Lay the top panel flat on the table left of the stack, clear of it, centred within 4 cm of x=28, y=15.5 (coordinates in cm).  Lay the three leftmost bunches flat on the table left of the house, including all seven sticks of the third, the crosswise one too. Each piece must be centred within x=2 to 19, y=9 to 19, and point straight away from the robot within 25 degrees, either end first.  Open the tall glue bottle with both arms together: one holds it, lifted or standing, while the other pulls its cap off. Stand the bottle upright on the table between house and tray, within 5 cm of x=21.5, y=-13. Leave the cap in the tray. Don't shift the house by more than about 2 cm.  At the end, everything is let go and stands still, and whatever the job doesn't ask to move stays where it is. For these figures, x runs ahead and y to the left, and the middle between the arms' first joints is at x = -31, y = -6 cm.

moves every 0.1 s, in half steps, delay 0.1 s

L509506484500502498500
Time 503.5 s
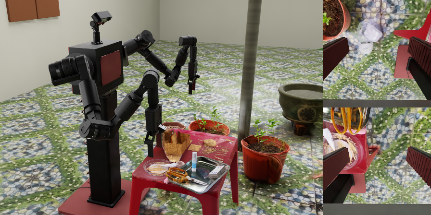C520 R497678590502600501464502407087e443647581 L557676806500600499468500405088e529649843

L520510465497504496500
L536520436496508493495e512484508
L548530413494510489495e515482501
L556534403494510489493
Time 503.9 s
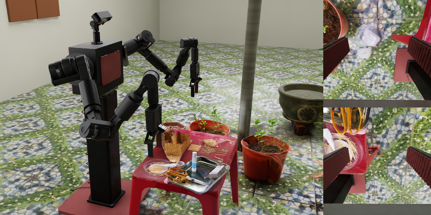C520 R497678590502600501464502407087e443647581 L563680794505600496463498407083e530648841

L559536396494510489500
L558536393494512489500
L558536393493512487500
L560536392493512487493
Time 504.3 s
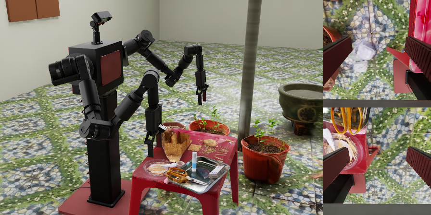C520 R497678590502600501464502407087e443647581 L576688773512599491455497411080e533646835

L560536390494512489493
L558536391494512489492
L558536391493512487500
L560536392493512487500
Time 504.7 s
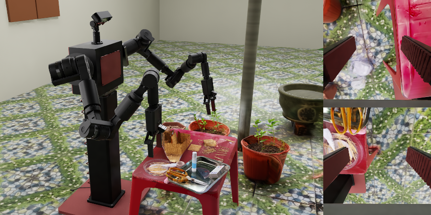C520 R497678590502600501464502407087e443647581 L588696751519597485447497415071e535645824

L558534393494512489500
L558534391494512489493
L559534388493512487493
L558534393493512487493
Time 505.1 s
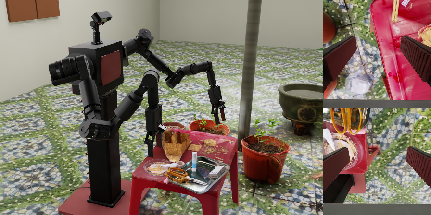C520 R497678590502600501464502407087e443647581 L599702732525595480441498420066e536643814

L557532395494512489500
L543540420494508491500
L529546441496506493500
L513542471
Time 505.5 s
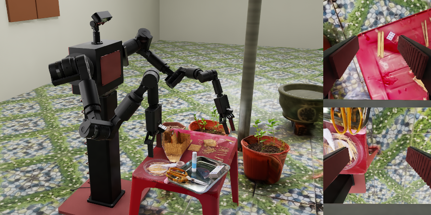C520 R497678590502600501464502407087e443647581 L610712713530592474434500424062e535639802

L504530489
L502516498
L502504498
L502500498
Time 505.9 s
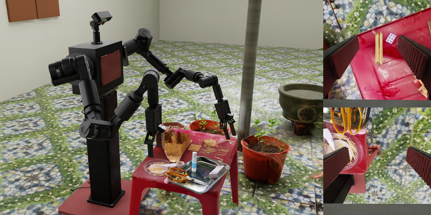C520 R497678590502600501464502407087e443647581 L610716712530592474434500425062e534640800

hold
L504498497
L503498495
hold
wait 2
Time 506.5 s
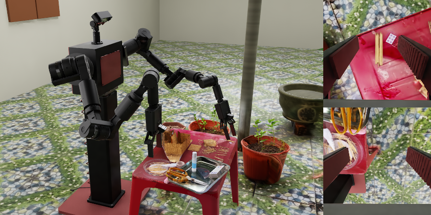C520 R497678590502600501464502407087e443647581 L610716711530592474434500425062e534640800

hold
L498502500500500500486
L496506503500500500486
L496508503500500500476
L496508501500500500489
L498508500498500500489
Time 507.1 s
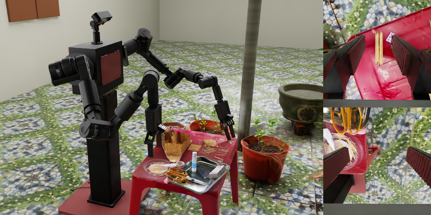C520 R497678590502600501464502407087e443647581 L610717712530592474434500425032e534641800

L498508500
L500510502
L500510500
L500506500
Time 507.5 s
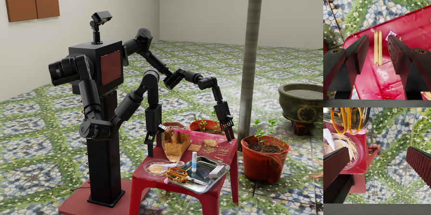C520 R497678590502600501464502407087e443647581 L609719711530591473434499425031e533641800

hold
hold
hold
L500502500
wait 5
L500502500
L500504500
hold
hold
hold
hold
L500498500500500500495
L500498500502500500495
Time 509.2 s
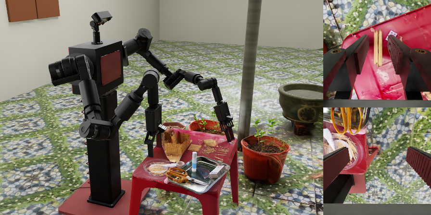C520 R497678590502600501464502407087e443647581 L610719711530591473434500425030e533641800

L498498500500498500478
L498500500500500500482
L500500500500500502491
hold
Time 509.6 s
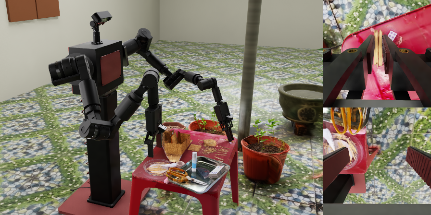C520 R497678590502600501464502407087e443647581 L610719712531591473434500425012e533641800

hold
hold
L500490500500500500504
L500478500
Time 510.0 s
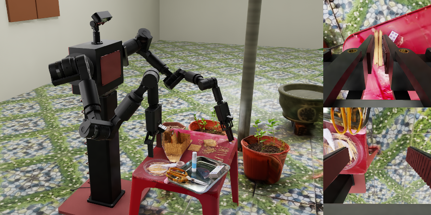C520 R497678590502600501464502407087e443647581 L609719712530592474434500425012e533641800

L500464500
L502456500
L502466500
L502476498
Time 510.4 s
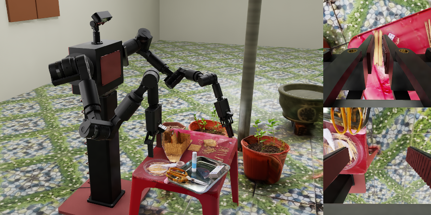C520 R497678590502600501464502407087e443647581 L609712712531591473434500425012e534640800

L500488498
L502496500
hold
hold
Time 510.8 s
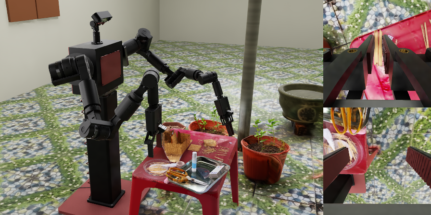C520 R497678590502600501464502407087e443647581 L609710712530591473434500425012e534640801

L483498507500498500500
L468498514500496500500
L436498529500492500500
L412496540500488500500
L393498548502488500500
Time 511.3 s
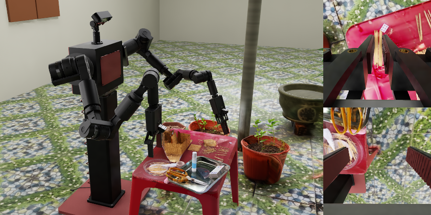C520 R497678590502600501464502407087e443647581 L597709717532591475440499420012e531646807

L386496551502486500500
L382500552500486500500
L382504552500488500500
L382508552502488500500
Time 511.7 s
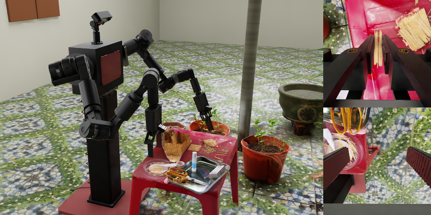C520 R497678590502600501464502407087e443647581 L574708728535591479449500414012e521656817

L383512550502486500500
L383516550500486502500
L385516549500488502500
L402514542500490500500
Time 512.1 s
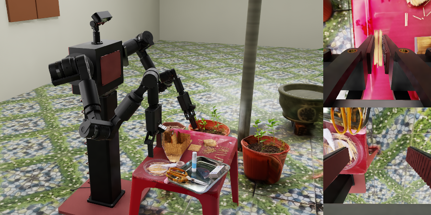C520 R497678590502600501464502407087e443647581 L551710738537591484460500409012e509664823

L417514535500490500500
L444524524
L462534514
L480534510
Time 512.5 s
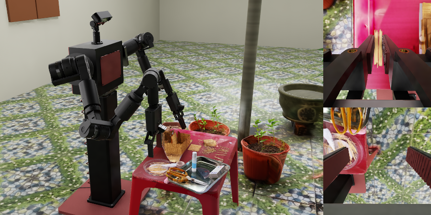C520 R497678590502600501464502407087e443647581 L539715744538591485464500407012e500668827

L489530506
L496518503
L498506502
hold
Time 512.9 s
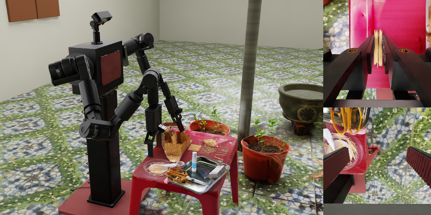C520 R497678590502600501464502407087e443647581 L537718744538591485463500407012e498668830

hold
hold
L502500500500500500514
L500498500500500500513
L500498500500500500511
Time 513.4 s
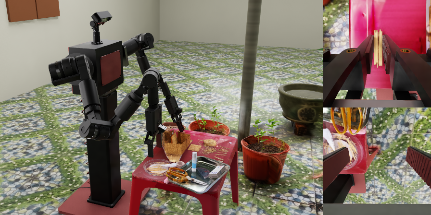C520 R497678590502600501464502407087e443647581 L537718744538591485464500407022e498668830

hold
L500482500
L500466500
L519446484
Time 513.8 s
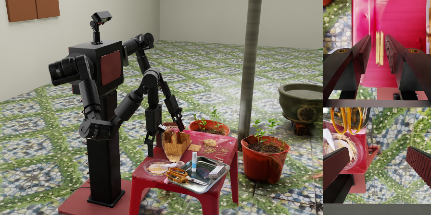C520 R497678590502600501464502407087e443647581 L538715745538591486464501407023e500668827

L538436468500502500500
L569454446500504500500
L588478431500506500500
L595488426498506500500
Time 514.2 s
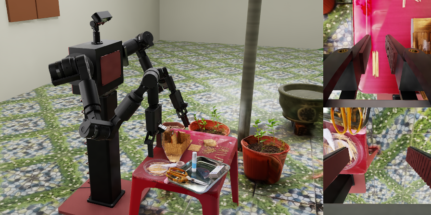C520 R497678590502600501464502407087e443647581 L550707735537592485461501408023e508664817

L598490427498506500500
L595494424500506500500
L592496420500506498500
L588498417500506498500
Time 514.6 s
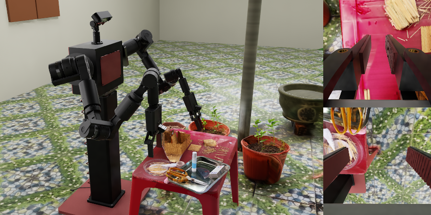C520 R497678590502600501464502407087e443647581 L567706721536592483456501410023e518657807

L585500416500504500500
L580502413500504500500
L578502409498506500500
L573502414
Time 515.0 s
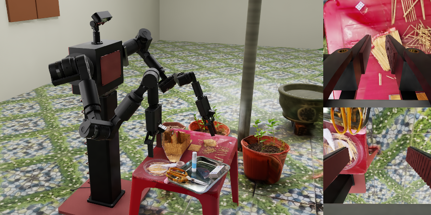C520 R497678590502600501464502407087e443647581 L586708702536592481452501412023e525644792

L570502421500504500500
L551518441e508438437
L535532458
L517534482
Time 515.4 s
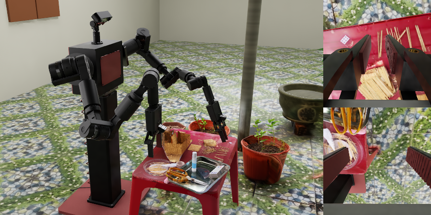C520 R497678590502600501464502407087e443647581 L597712690535592480450500413023e527634779

L501528494
L498514498
L500504498
L500500498
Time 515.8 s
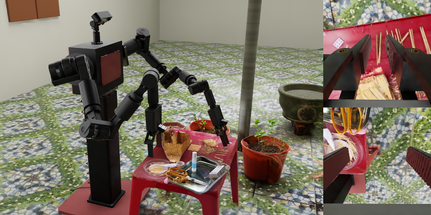C520 R497678590502600501464502407087e443647581 L598715689535592481451500413023e526632777

hold
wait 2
L496512503
L495524505
L497524505
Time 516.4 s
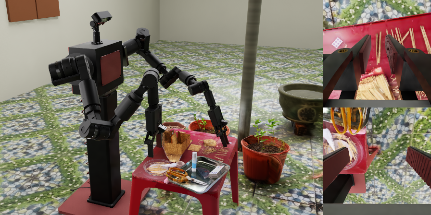C520 R497678590502600501464502407087e443647581 L597717689535592480450500413023e526632777

L498516500
L498506500
hold
hold
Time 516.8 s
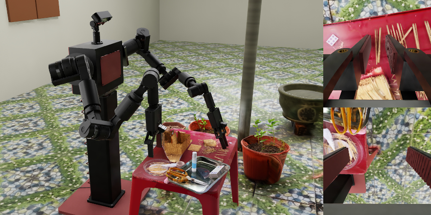C520 R497678590502600501464502407087e443647581 L597719689535592480450500413023e525633777

hold
L500500500500502500495
L500500500500502500495
L500500500500500500478
L502500500500500500482
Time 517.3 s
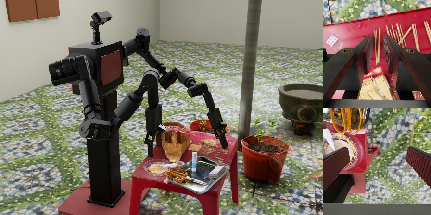C520 R497678590502600501464502407087e443647581 L597719688535592480450500414008e525634777

L500500500500500500493
L500500500500500500494
L500500500500500500494
L500500500500500500494
L500488500
L500476500
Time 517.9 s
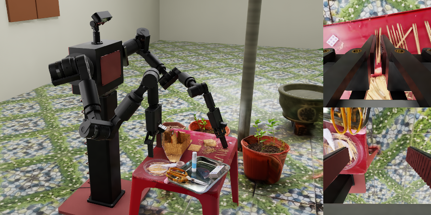C520 R497678590502600501464502407087e443647581 L597719689535592480450501414007e525633777

L500464500
L500456500
L502464500
L502476500
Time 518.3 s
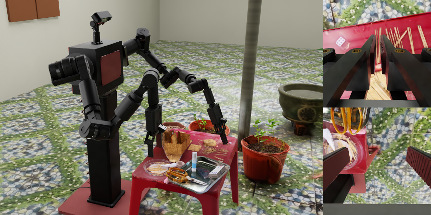C520 R497678590502600501464502407087e443647581 L597711689535592480449501414007e527632778

L502488500e512492508
L502496500e510494508
L503498504
L500500500
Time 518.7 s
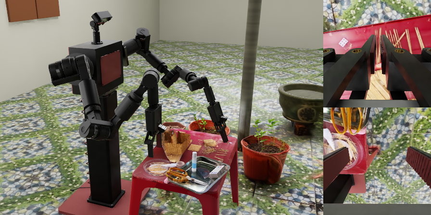C520 R497678590502600501464502407087e443647581 L597710689535592480450500414007e528631779

hold
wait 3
L489498515
L477498527500496500494
L458500553500492500494
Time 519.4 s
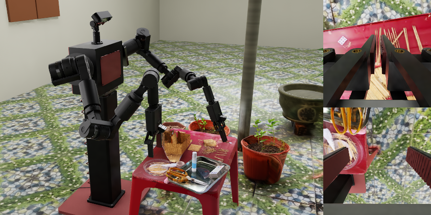C520 R497678590502600501464502407087e443647581 L594709691535592480451500413007e529635783

L441498571500490500494
L428500588500488500494
L419498594500488500494
L411502593500488500494
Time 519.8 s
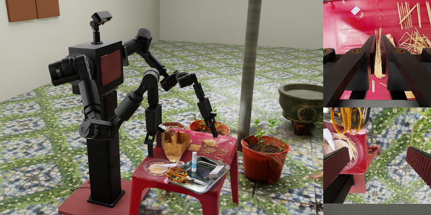C520 R497678590502600501464502407087e443647581 L580708707537591483459500409007e526646797

L405504588500490500494
L397510578
L391514569
L388516563
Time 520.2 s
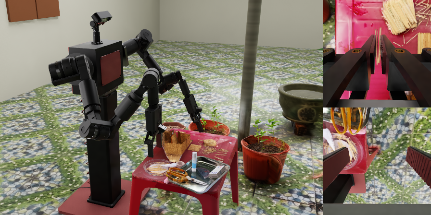C520 R497678590502600501464502407087e443647581 L560709724538591485464500407007e519656810

L389516559
L403516548
L416514539
L442524528
